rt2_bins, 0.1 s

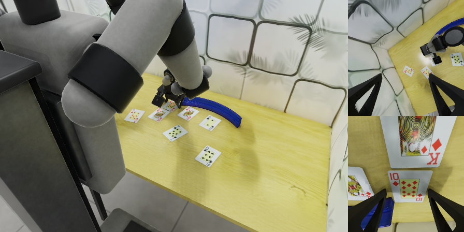R 507 41 13, 21 -3 -98, 14 99 0, 75. L 407 154 402, 60 0 -80, -48 -80 -35, 89. Camera -262 -383 644, 68 37 -63, 48 -88 0

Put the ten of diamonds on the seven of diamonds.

0 128 128 128 128 126 128 100 128 128 128 128 128 128 2
